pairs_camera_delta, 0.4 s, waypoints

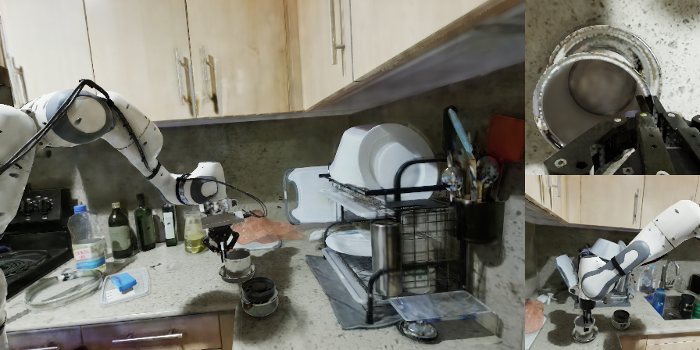R -137 296 978, 12 98 13, -96 15 -23, 8. Camera 467, -7 -99 -11

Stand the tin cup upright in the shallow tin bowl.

position x=-3 y=+2 z=-5 rotation rx=-0.3 ry=+0.2 rz=+0.1 grip=-8
